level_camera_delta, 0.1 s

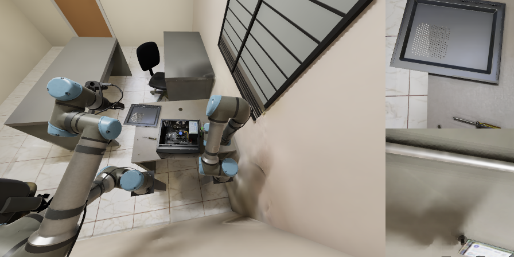R 298 1036 576, 39 85 36, -69 1 72, 18. L -430 555 435, -7 88 47, 99 1 14, 88. Camera 1075, 5 87 50, 100 -6 0

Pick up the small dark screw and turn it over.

R500503500500500500499
